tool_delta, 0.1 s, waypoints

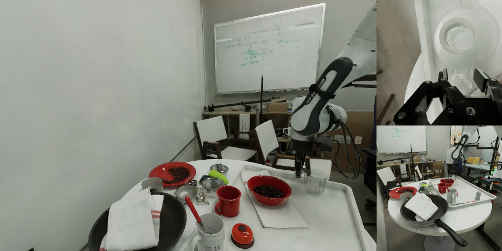R 460 425 685, 0 100 0, -64 0 -77, 45. Camera 497, -2 24 97, 100 7 0

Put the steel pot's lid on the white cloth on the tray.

R495503443501500500499
